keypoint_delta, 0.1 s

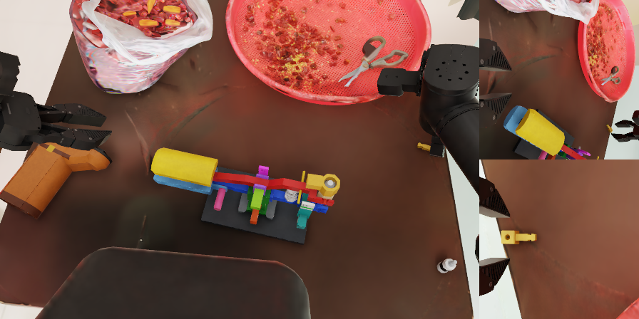R 448 779 436, 31 94 -14, 41 0 91, 55. L -261 641 390, 68 67 31, 42 0 -91, 30. Camera 819, 0 89 45, 100 0 0

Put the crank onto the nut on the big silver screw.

R501507498503500504500499495 L500500500502500496498500504
